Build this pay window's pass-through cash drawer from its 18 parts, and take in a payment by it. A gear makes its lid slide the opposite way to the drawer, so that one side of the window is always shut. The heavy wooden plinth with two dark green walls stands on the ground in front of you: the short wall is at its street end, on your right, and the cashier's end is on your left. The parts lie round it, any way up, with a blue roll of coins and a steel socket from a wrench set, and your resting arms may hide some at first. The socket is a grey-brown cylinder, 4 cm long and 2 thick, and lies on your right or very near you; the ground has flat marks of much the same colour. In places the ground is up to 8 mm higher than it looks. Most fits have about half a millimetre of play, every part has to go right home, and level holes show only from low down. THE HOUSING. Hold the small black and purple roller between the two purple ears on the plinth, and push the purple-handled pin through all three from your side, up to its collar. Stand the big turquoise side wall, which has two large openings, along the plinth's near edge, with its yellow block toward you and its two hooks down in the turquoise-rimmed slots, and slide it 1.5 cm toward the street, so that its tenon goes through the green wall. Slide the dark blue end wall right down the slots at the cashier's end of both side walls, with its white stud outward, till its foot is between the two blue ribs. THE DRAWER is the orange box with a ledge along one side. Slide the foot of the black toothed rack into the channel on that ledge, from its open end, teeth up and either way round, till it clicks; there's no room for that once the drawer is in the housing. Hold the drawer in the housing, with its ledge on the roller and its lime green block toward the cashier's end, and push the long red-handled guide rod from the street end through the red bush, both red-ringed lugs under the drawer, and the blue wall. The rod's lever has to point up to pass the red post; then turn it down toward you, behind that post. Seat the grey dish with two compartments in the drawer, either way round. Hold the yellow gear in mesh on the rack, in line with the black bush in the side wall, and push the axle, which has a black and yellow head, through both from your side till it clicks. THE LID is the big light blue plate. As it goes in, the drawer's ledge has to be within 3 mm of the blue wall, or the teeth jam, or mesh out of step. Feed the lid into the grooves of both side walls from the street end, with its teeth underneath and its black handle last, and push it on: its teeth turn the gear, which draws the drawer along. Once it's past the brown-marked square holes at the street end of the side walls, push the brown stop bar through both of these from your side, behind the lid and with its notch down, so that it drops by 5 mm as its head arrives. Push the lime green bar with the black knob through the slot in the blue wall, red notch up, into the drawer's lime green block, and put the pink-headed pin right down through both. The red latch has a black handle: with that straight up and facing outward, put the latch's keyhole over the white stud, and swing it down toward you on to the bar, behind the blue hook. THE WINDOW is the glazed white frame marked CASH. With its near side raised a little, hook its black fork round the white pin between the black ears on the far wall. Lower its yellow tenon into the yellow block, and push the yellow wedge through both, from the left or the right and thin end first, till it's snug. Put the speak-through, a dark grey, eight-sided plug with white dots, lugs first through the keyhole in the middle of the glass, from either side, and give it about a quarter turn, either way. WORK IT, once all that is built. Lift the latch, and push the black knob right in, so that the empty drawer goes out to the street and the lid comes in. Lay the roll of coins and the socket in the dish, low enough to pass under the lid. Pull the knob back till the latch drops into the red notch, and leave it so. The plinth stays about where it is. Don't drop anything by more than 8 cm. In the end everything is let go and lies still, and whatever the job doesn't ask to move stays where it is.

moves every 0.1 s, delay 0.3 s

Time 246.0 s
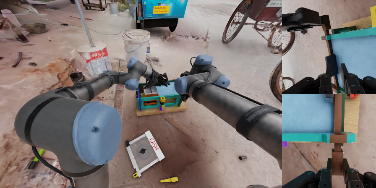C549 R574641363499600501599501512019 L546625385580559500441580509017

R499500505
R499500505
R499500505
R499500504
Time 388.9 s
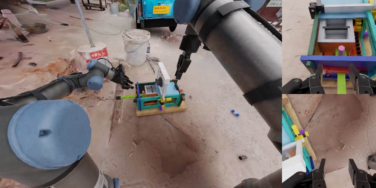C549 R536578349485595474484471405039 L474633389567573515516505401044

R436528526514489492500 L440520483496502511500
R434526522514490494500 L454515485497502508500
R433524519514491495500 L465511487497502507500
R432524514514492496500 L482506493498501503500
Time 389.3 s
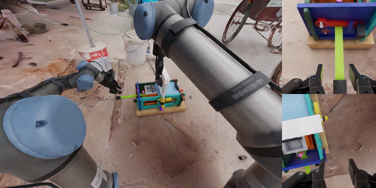C549 R515586358497599488495488401039 L452641385556583510514502401044

R431525512513492496500 L492503496
R446540510510494497500
R460555512507496499500
R483569510503498500500
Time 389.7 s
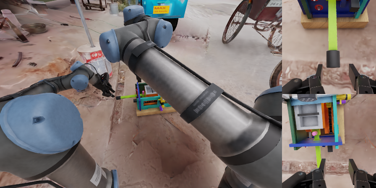C549 R490595365503600507507506400039 L441645381550587506512500401044

R493572509
R503572505
R505570503
R506556500
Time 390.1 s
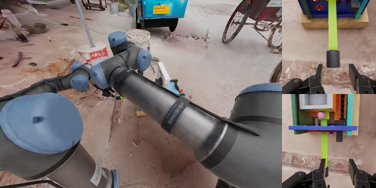C549 R477615369504599515512514402039 L441645381550586506512500401044

R506543500
R504521500
R502509500
hold
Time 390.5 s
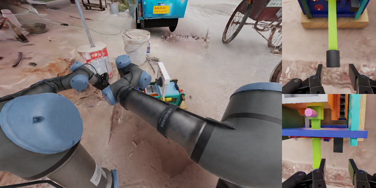C549 R479638370504599515512514402039 L441645381550586506512500401044

hold
R501512501 L502506501
R502523502500500499500 L505512502500500499500
R502526503 L507517502500501498500
R502521503 L509517502500501497500
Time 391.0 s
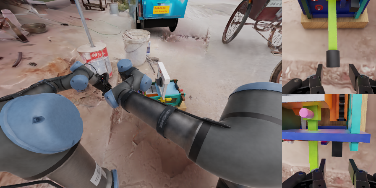C549 R479643370504599515512514402039 L441645381550587506512500401044

R501518503 L511519502
R502518503 L513522502
R501514502 L513521501
R501511502 L512518500
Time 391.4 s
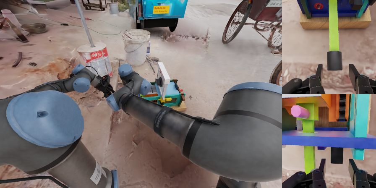C549 R480651370505599515513514402039 L443651381552585506511500401044

R501506501 L509513500
R501504501 L507510500
L504506500
L503504500
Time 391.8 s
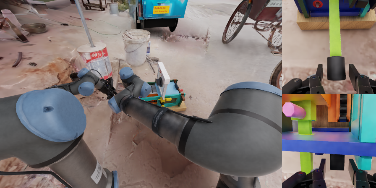C549 R480655371505599515513514402039 L447657382552585506511500401044

R500500501500500500460 L502502500499500500460
R500500500500500500460 L502502500499500500460
R500500500500500500461 L502501500499500500460
R500500500500500500475 L501501500500500500469
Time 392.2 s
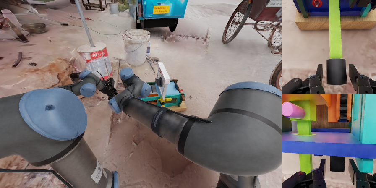C549 R480656371505599515513514402039 L448659382552585506511500401044

R500500500500500500476 L501501500500500500469
R500500500500500500476 L501501500500500499469
hold
hold
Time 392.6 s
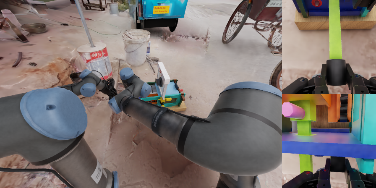C549 R480656371505599515513514402023 L448659382552585505511500401031

hold
hold
R500495499495500499490 L500497499
R500490499490500499490 L500494498500500501490
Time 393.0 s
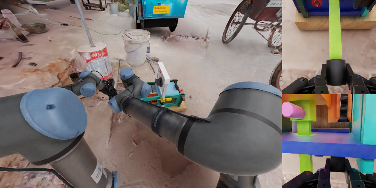C549 R480656371505599515513514402023 L448659382552585506511500401031

R500487499486500499490 L500494499
R500487499486500499490 L500496500
R500492500491500499490
R500497500496500500490 L501499500
L503499500
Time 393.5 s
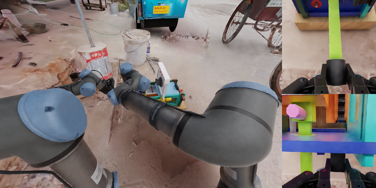C549 R480653371507600502513501401023 L448658382552585505511500401031

L505499501
L507499501
L507500501
L507500501
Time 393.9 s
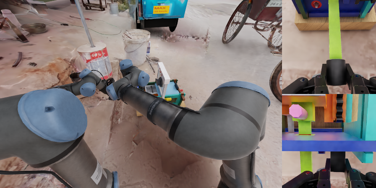C549 R480651371507600497513496401023 L448658382552585505511500401031

L507500501
R500503500503500500490 L506501501
R500505500506500500490 L504501501
R500504500506500500490 L502501500
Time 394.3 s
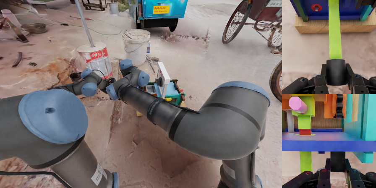C549 R480651371507600497513496401023 L451658382551586506511500401031

hold
hold
R500498500
R500498500
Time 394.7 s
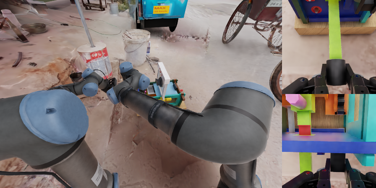C549 R480653371507600502513501401023 L452658382551586506511500401031

hold
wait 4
R500499500500500500514
R500499500500500500514
R500500500500500500514
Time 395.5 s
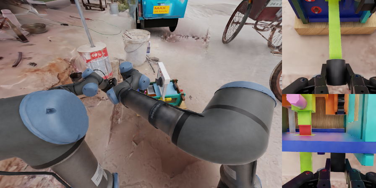C549 R480653371507600502513501401023 L452658382552585506511500401031

R499500501500500500510
hold
hold
R501502499
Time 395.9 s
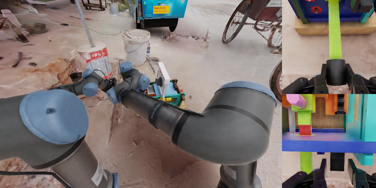C549 R480653371507600502513501401037 L452658382552585506511500401031

R501502499
hold
hold
hold
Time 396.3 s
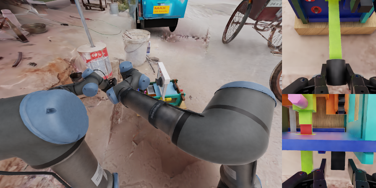C549 R480653371507600502513501401037 L452658382552585506511500401031

R499482500
R498464500
R505441494499501500522
R514433487499502499522
R527431478498504499521
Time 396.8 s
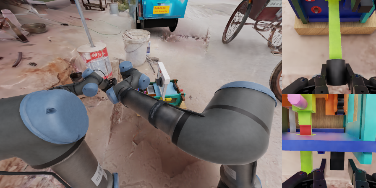C549 R480650371507600502513501401037 L452658382552585506511500401031

R533436474498505498509
R539440470498506498500
R539441468498505498500
R541443466498505498500
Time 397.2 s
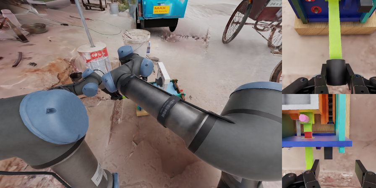C549 R486627365509600500510499400060 L452658382552585506511500401031

R541445464498505498500
R542447462498505498500
R543449461498505498500
R544451459498505498500
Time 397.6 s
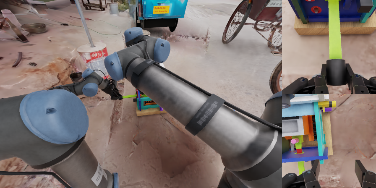C549 R501606353512599496503496400059 L452658382552585506511500401031

R545452458498505498500
R551462462498507499500
R557470467499509499500
R561499491500513500500
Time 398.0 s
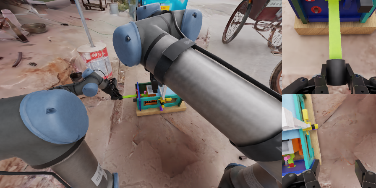C549 R517588339515599492496493400059 L452658382552585506511500401031

R560521512501516501500
R561539524501517502500
R561538520502517502500
R562539515502516502500
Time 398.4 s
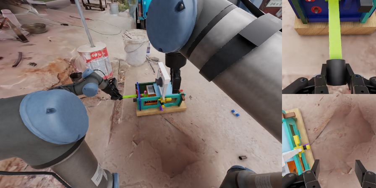C549 R540583332514598489481492402059 L452658382552585506511500401031

R563538512502516501500
R564539506502516501500
R564538503502516501500
R565538497502516502500
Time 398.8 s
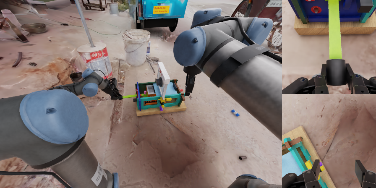C549 R560596339510599489463493407059 L452658382552585506511500401031

R564538493502516502500
R563538487502516501500
R562537484502516501500
R562537478502516501500
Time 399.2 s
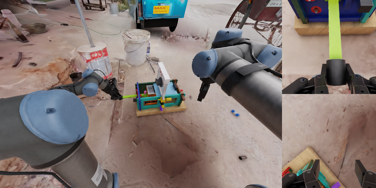C549 R587613339505599490443494418059 L452658382552585506511500401031

R560537475503515501500
R558537469503515500500
R556536466502515500500
R553536461502516500500
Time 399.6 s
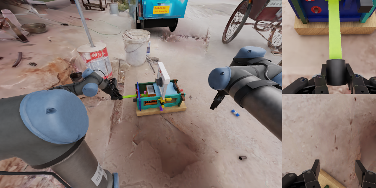C549 R607625334502600491429495430059 L452658382552585506511500401031

R551536458502516500500
R547536453503516500500
R545535451502516500500
R539534447503516500500
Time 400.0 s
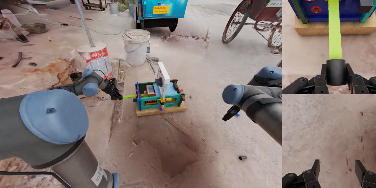C549 R627639321501600494416497445059 L452658382552585506511500401031

R536534445502516500500
R531534441503516500500
R529533439502516500500
R520527447502513499500
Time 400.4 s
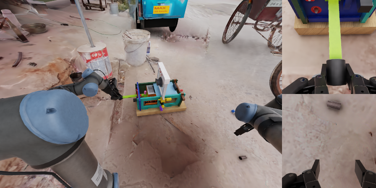C549 R643652303500600497407499463059 L452658382552585506511500401031

R514521457501510499500
R506510478501505499500
R503504491
hold
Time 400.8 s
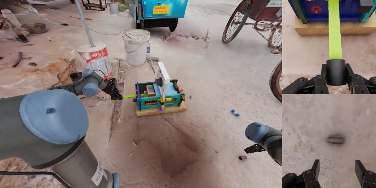C549 R653664282500600499402500481059 L452658382552585506511500401031

hold
hold
hold
L502500501
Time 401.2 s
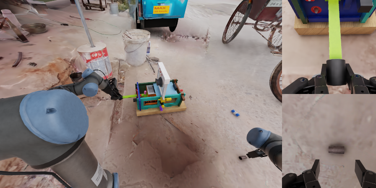C549 R654665278501600500401500484059 L452658382552585506511500401031

L505500501
L509500501
L510499501
L511500501
L511500502
L511500502
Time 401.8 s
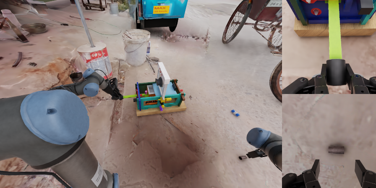C549 R654665278501600500401500484059 L454658382551586506511500401031

L511500502
L511500501
L511500501
L511500501
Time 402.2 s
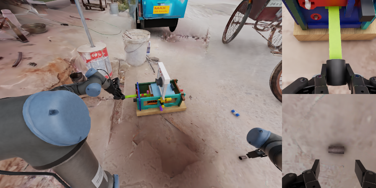C549 R654665278501600500401500484059 L458658383551586505511500401031

L511500501
L512500501
L512501501
L512501501
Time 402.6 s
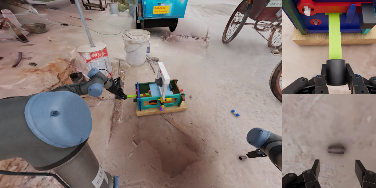C549 R654665278501600500401500484059 L461658383551586506511500401031

L511501501
L512501501
L512501501
L512501501
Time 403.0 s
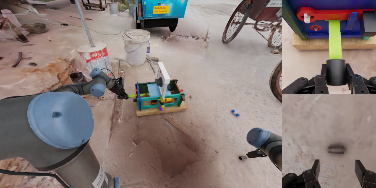C549 R654665278501600500401500484059 L465658384551586506511500401031

L500500500
L500500500
hold
hold
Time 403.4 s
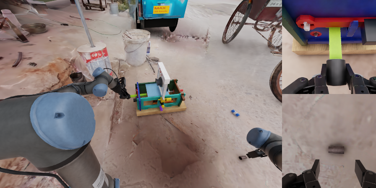C549 R654665278501600500401500484059 L469658384551586506511500401031

hold
hold
L503500500
L505500500
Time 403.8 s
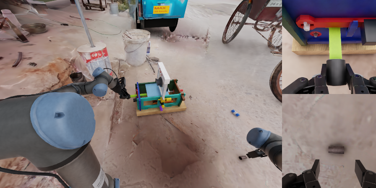C549 R654665278501600500401500484059 L469658384552585506511500401031

L508500501
L509500501
L510500501
L510500501
L510501501
L510501501
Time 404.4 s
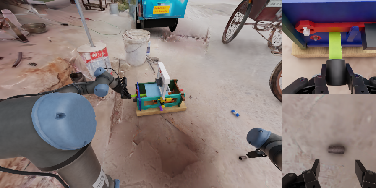C549 R654665278501600500401500484059 L471658384552586506511500401031

L510501501
L510501501
L510501501
L510501501
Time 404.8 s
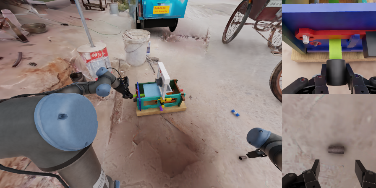C549 R654665278501600500401500484059 L474658385552586506511500401031

L509501500
L508501500
L504501500
L503501500
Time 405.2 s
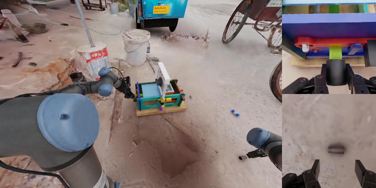C549 R654665278501600500401500484059 L478658385552586506511500401031

L500500500
hold
hold
hold
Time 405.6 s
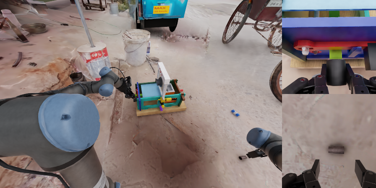C549 R654665278501600500401500484059 L479658385551586506511500401031

hold
hold
R500500499
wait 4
R500509500500501501500
R500519500
R500526499500501502500
R500526499500501502500
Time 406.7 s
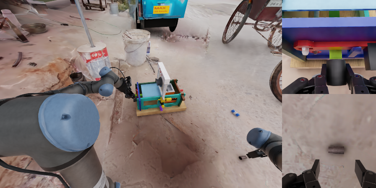C549 R654666278500600500401500484059 L479658385551586506511500401031

R500526499
R500527500
R499524500
R499521500
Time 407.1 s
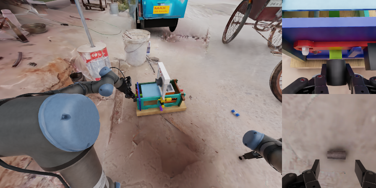C549 R654674278498600500401498486059 L479658385551586506511500401031

R499514500
R500511500
R500506500
R500504500
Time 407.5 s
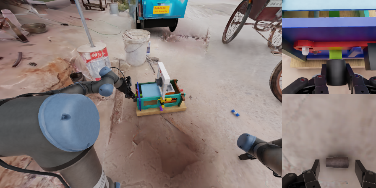C549 R654682278498600500401498486059 L479658385551586506511500401031

R500501500500500500460
R500501500500500500460
R500501500500500500460
R500501500499500500460
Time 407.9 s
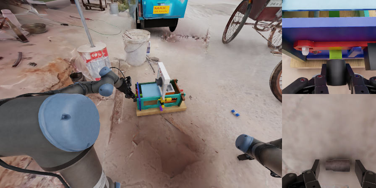C549 R654685278498600500401498486059 L479658385551586506511500401031

R500500500499500500461
R500500500499500500461
R500500500500500500461
hold
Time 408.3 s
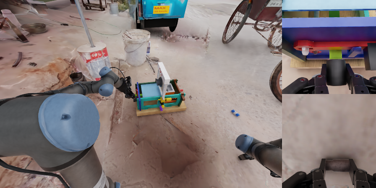C549 R654685278498600500401498486039 L479658385551586506511500401031

R500478501
R500456502
R503448528504494498490
R504458551507488496490
R501467568509484495490
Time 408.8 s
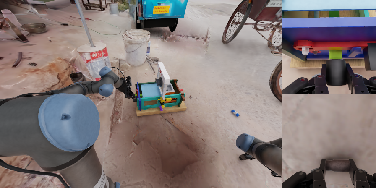C549 R654681278498600499401498486039 L479658385551586506511500401031

R499469569509485494490
R494471569509485495490
R492470569509485495490
R487469567509485495490
